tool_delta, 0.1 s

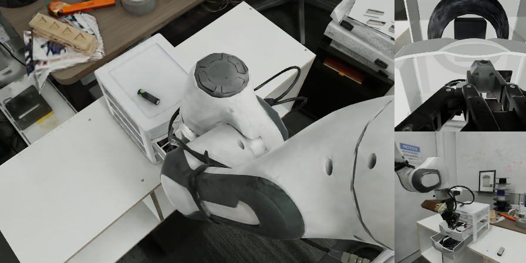R -6 689 315, -11 98 15, -78 1 -63, 28. Camera 786, 0 89 46, 100 0 0

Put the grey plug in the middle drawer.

R502500504500500499472
